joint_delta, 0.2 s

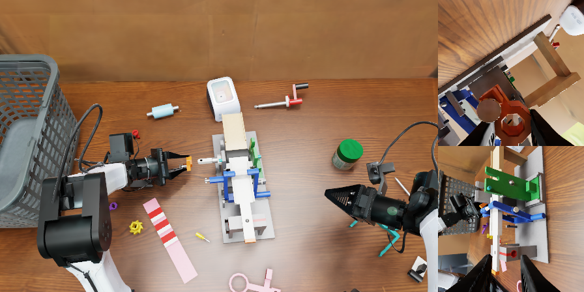R joints -30 73 49 -65 -63 -16, 250 -220 200, 47 75 -46, 3 -54 -84, 26. L joints 6 115 57 -3 65 -88, 399 135 81, 30 -88 -36, 85 8 51, 30. Camera 20 36 866, 48 0 -88, -2 -100 -1

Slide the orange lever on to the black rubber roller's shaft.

R500500500500500500501 L491475484504521488490
